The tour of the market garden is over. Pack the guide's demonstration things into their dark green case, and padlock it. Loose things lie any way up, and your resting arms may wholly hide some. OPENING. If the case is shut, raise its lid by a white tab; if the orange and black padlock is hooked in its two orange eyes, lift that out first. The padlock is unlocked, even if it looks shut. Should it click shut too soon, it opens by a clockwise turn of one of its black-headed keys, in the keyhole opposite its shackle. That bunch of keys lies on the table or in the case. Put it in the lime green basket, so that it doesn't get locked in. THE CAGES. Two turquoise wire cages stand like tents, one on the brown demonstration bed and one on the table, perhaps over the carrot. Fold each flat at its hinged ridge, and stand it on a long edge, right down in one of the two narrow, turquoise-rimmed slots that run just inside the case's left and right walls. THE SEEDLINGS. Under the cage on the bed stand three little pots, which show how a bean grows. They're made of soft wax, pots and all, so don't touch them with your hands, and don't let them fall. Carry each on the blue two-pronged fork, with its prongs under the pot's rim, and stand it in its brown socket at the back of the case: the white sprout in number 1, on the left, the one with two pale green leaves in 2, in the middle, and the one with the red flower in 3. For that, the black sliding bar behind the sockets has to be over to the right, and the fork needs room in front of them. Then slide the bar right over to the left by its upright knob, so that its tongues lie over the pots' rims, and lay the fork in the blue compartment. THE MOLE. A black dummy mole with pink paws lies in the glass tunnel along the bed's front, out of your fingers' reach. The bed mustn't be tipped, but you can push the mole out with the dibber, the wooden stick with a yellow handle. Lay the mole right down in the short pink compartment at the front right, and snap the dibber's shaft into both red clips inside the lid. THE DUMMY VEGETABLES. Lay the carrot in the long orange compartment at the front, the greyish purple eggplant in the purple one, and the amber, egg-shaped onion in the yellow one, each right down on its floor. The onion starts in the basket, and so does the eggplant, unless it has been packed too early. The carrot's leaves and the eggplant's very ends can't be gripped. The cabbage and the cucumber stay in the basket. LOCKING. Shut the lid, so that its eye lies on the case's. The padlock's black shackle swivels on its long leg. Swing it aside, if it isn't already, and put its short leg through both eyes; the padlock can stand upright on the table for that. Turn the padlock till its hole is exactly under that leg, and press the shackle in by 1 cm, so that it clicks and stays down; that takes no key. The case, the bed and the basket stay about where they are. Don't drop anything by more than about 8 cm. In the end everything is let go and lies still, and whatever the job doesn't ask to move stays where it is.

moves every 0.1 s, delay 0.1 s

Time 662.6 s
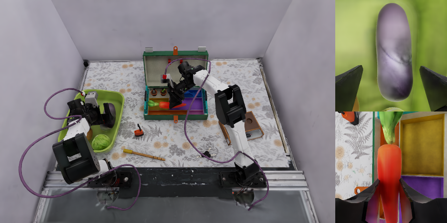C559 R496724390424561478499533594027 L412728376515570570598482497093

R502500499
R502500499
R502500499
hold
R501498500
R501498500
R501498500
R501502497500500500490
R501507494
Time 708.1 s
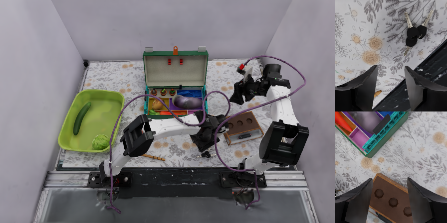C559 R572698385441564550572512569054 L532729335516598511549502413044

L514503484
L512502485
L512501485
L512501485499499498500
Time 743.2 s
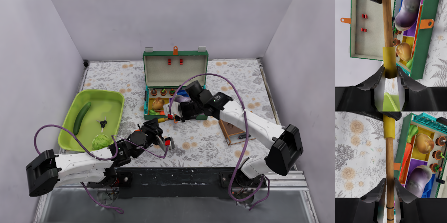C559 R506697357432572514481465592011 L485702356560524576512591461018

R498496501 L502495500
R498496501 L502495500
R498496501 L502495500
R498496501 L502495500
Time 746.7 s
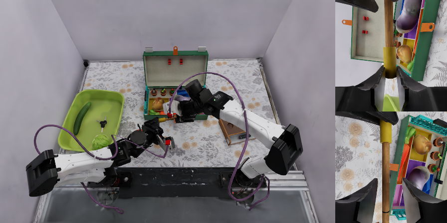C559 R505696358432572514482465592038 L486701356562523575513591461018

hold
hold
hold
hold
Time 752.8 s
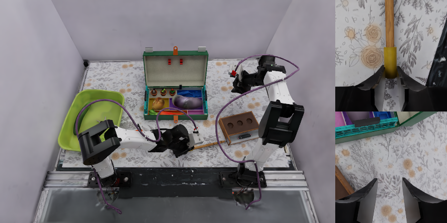C559 R574701401435565539527472592038 L518738333564576514523499403018

R496489506
R496488506
R496488506
R497490505
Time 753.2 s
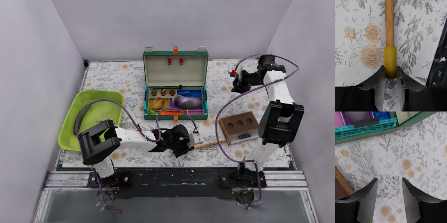C559 R574700402435565540527471592038 L518738333564576514523499403018

R498494502
R498498500
hold
hold
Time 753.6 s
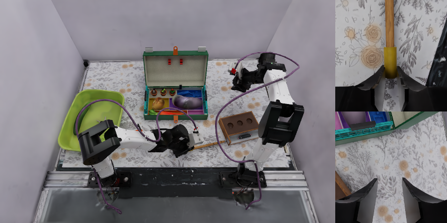C559 R574698403435564541527470591038 L518738333564576514523499403018

L501501500
L503501500501500499490
L505502501
L508501502501500498490
L512501504
L516499506
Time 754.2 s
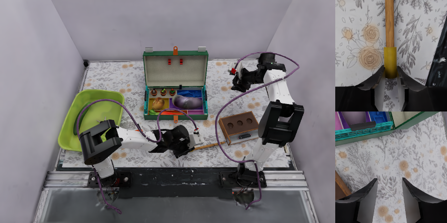C559 R573698403435564541528470591038 L518739332563576514523499403018

L517496506501499497490
L516493506502499496490
L520493507501499497490
L525495509501499499490
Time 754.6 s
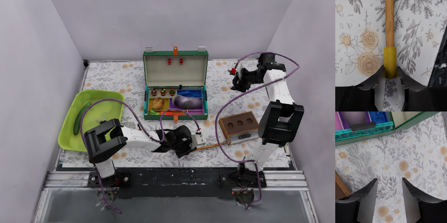C559 R573698403435564541527470591038 L521740332563576513522499402018

L532497511
L537495512501499499490
L545492514502499495490
L553492516503499491490
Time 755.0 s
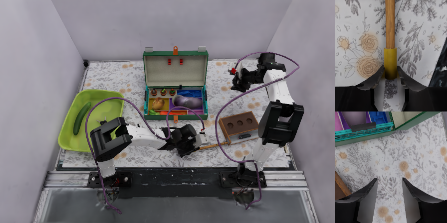C559 R573698403435564541527470591038 L522741333555583511522498403018

L561492518505499487490
L569492520506499483490
L569491520507499480490
L577491522507499477490
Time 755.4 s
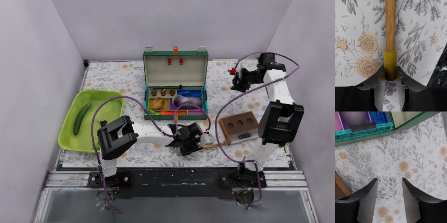C559 R573698403435564541527470591038 L522742333545589509523498403018

L577491522508499474490
L576490522508499472490
L576490522508499470490
L576490522508499469490
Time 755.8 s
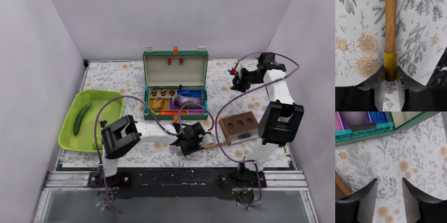C559 R573698403435564541527470591038 L522742333540591508523499403018

L576490522508499469490
L576490522508499469490
L576490522508499469490
L576490522508499469490
L576490522508499469490
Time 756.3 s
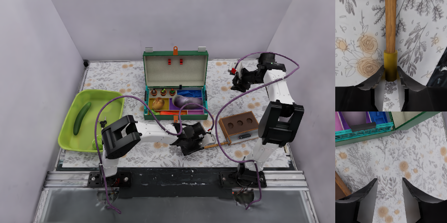C559 R573698403435564541527470591038 L522742333540591508523499403017

L576490522508499469490
L576490522508499469490
L576490522509499469490
L576490522509499468490
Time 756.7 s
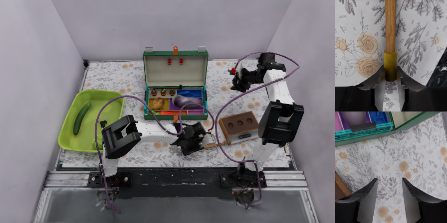C559 R573698403435564541527470591038 L522742333539592508523499403017

L500500500500500500490
hold
L501500500
L502500501
L502500501
L502500501
L502500501
L502500501
L502500501
L502500500
L502500500
L502500500
L502500501
L502500500
L502500500500500499515
L502500500500500499515
L502500500500500499514
L497502499
L494503497499500503500
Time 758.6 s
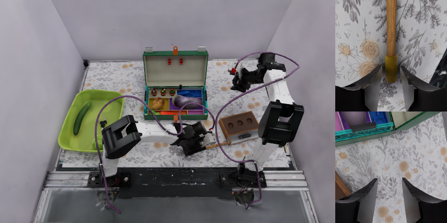C559 R573698403435564541527470591038 L525741334543590509523499403031

L493503497499500503500
L493503497499500503500
L493499497500500499500
L494495497501500495500
L495494498501500495500
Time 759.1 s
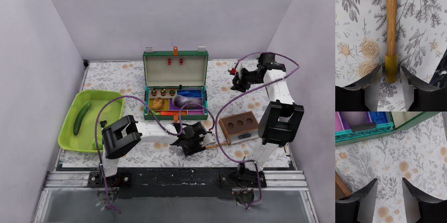C559 R573698403435564541527470591038 L524742334543590509523499403031

L497492499501500495500
L500492500500500497500
L500492500500500497500
L501491500501500494500
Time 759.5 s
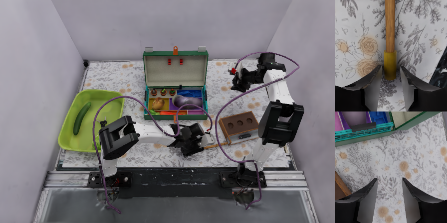C559 R573698403435564541527470591038 L523742333545589510522499403031

L501491501502500491500
L502490501503501485500
L504489502505501480500
L506488503506501477500
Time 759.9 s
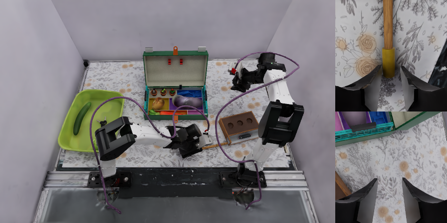C559 R573698403435564541527470591038 L522742332551586510522499402031

L508488505506501477500
L510488507504500482500
L511489507503500488500
L510489507502500492500
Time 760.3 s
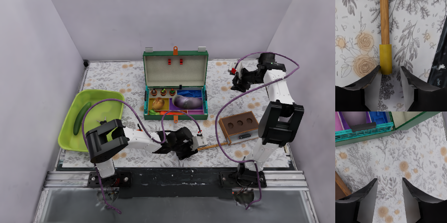C559 R573698403435564541527470591038 L522741331563576513520499402031

L508490507502499494500
L506491507502499495500
L505492507502499495500
L504493507501499496500
